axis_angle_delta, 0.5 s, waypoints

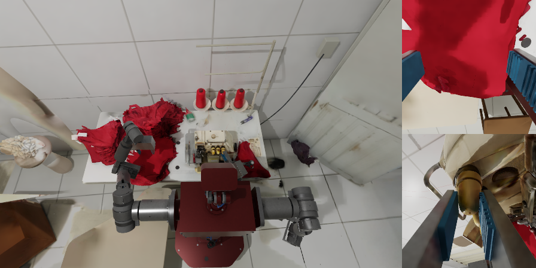R 353 -85 175, 90 42 8, -11 41 -90, 18. L 370 372 192, 1 -4 -100, -4 -100 4, 74. Camera -148 48 1330, 49 0 -87, -1 -100 -1

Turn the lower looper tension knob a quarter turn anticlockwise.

right position: -0.1 0.0 0.2; rotation: -0.99 0.03 0.14 23.7; gripper: 1.4
left rotation: 0.13 0.98 0.14 0.1
